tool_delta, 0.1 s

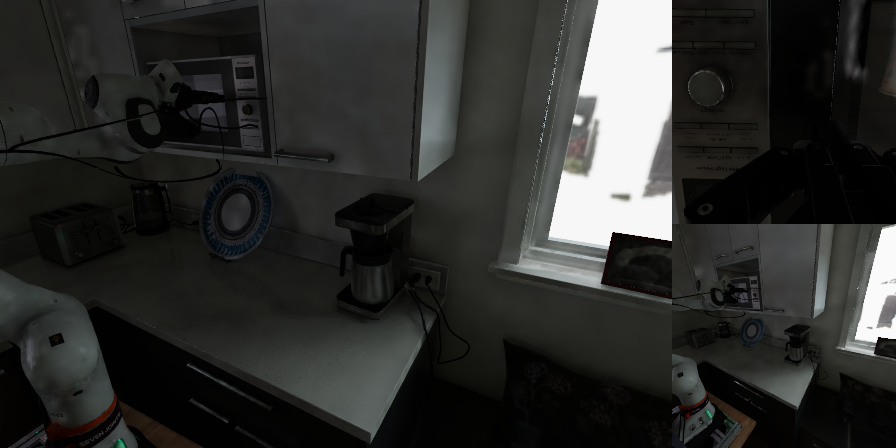R -341 29 1098, 51 8 85, -86 -2 52, 11. Camera 710, -1 36 93, 100 2 0

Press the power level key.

R507471492499492497499
